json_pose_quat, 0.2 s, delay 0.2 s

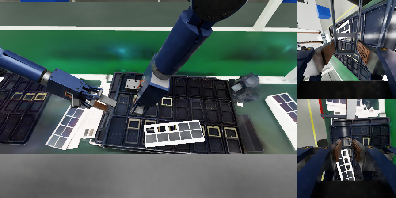R 235 43 202, 10 36 -93, 99 -16 4, 25. L 262 138 159, -12 -78 -61, 10 60 -79, 48. Base. Head 0 57. Camera 22 2 570, 55 1 -84, 0 -100 -1
{"right": {"position": [0.235, 0.043, 0.202], "rotation": [0.106, -0.744, -0.640, -0.157], "gripper": 0.025}, "left": {"position": [0.262, 0.138, 0.159], "rotation": [0.034, -0.071, -0.894, 0.441], "gripper": 0.048}, "base": [0.000, 0.000, 0.000], "head": [0.000, 1.000]}

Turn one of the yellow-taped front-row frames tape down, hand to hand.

{"right": {"position": [0.235, 0.031, 0.186], "rotation": [0.056, -0.745, -0.660, -0.084], "gripper": 0.026}, "left": {"position": [0.261, 0.137, 0.140], "rotation": [0.004, -0.066, -0.934, 0.352], "gripper": 0.043}, "head": [0.000, 0.998]}
